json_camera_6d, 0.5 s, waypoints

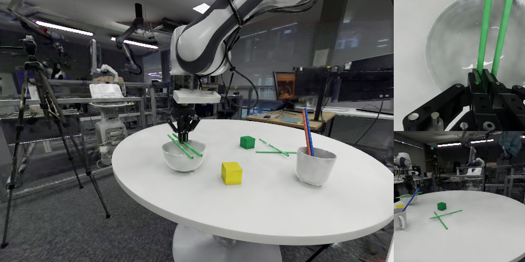R -49 31 546, -4 96 29, -89 10 -44, 7. Camera 271, 1 -97 -26
{"arm": {"position": [-0.049, 0.031, 0.546], "rotation": [0.453, 0.277, -0.848, -0.891, 0.098, -0.444], "gripper": 0.007}}

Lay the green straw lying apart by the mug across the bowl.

{"arm": {"position": [-0.035, 0.036, 0.537], "rotation": [0.426, 0.284, -0.859, -0.904, 0.103, -0.415], "gripper": 0.007}}
